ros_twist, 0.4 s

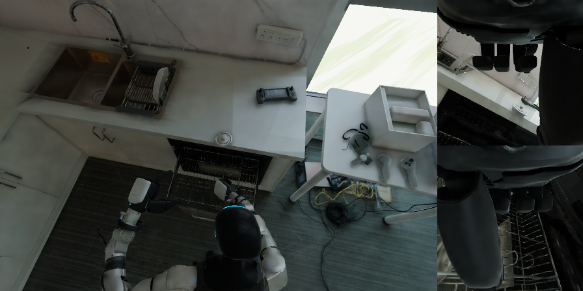R 396 -32 -236, 55 -27 -79, -26 -95 15, 95, tips -7 -54 199, -6 -168 207, 2 -81 117, 27 -85 123, 49 -87 125. L 310 204 138, 37 -85 -37, -82 -11 -56, 105, tips -30 -38 209, -28 -161 211, -24 -74 121, -47 -80 116, -69 -87 113. Camera 65 21 996, 43 0 -90, -4 -100 -1

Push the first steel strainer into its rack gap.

right_twist: {linear: {x: 0.002, y: -0.011, z: 0.001}, angular: {x: -0.02, y: 0.01, z: 0.00}}
right_gripper: {position: 0.104}
right_thumb: {thumb_x: 0.000, thumb_y: 0.000, thumb_z: 0.000}
right_index: {index_x: 0.000, index_y: 0.000, index_z: 0.000}
right_middle: {middle_x: 0.000, middle_y: 0.000, middle_z: 0.000}
right_ring: {ring_x: 0.000, ring_y: 0.000, ring_z: 0.000}
right_little: {little_x: 0.000, little_y: 0.000, little_z: 0.000}
left_twist: {linear: {x: 0.000, y: 0.000, z: 0.000}, angular: {x: 0.00, y: 0.00, z: 0.00}}
left_gripper: {position: 0.105}
left_thumb: {thumb_x: 0.000, thumb_y: 0.000, thumb_z: 0.000}
left_index: {index_x: 0.000, index_y: 0.000, index_z: 0.000}
left_middle: {middle_x: 0.000, middle_y: 0.000, middle_z: 0.000}
left_ring: {ring_x: 0.000, ring_y: 0.000, ring_z: 0.000}
left_little: {little_x: 0.000, little_y: 0.000, little_z: 0.000}
